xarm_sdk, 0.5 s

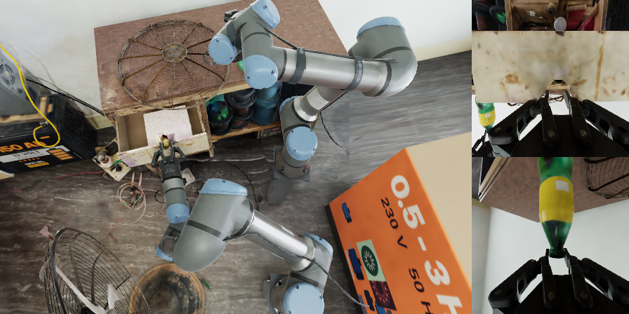R 233 -611 845, -21 -91 -36, 98 -22 0, 33. L 536 -249 513, 34 -93 -9, 94 35 0, 35. Camera 213 202 1499, 3 -39 -92, -100 -9 0
right.set_servo_cartesian([232.7, -610.5, 845.3, -179.3, 69.2, 77.9])
right.set_gripper_position(323)
left.set_servo_cartesian([536.3, -248.7, 512.9, -178.7, 84.7, 111.5])
left.set_gripper_position(340)

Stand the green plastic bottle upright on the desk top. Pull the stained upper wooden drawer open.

right.set_servo_cartesian([233.2, -610.2, 840.8, -179.7, 69.0, 77.5])
right.set_gripper_position(606)
left.set_gripper_position(535)
